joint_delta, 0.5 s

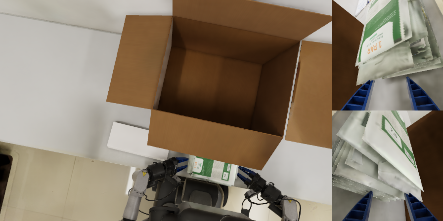R joints 26 -39 3 -102 63 -57 -75, 218 -168 97, 40 85 -36, 64 3 77, 49. L joints 30 31 0 -113 -81 -59 51, 202 128 98, 36 -84 -41, -78 -3 -62, 49. Camera 371 249 1450, 8 3 -100, 19 -98 -2

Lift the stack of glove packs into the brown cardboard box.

R603510489454450425437501 L544529528500600397572501
